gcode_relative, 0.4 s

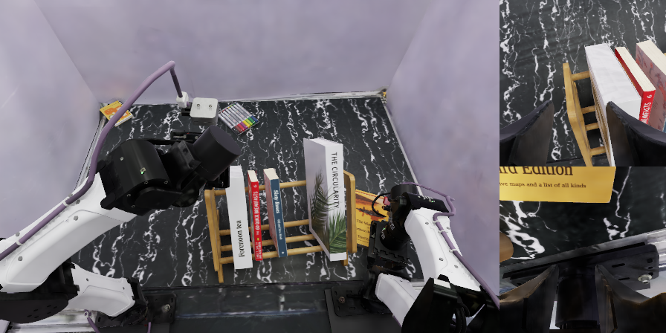R 77 -329 48, -5 0 -100, -37 -93 2, 34. L 217 84 338, 81 -10 -58, -12 -99 0, 50. Camera -119 4 830, 56 -1 -83, -4 -100 -2

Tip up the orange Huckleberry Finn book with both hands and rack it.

T1 G91 G1 X-0.9 Y0.5 Z-0.6 A0.2 B0.4 C-0.3 S33.0
T2 G91 G1 X0.0 Y0.0 Z0.0 A0.0 B0.0 C0.0 S48.9
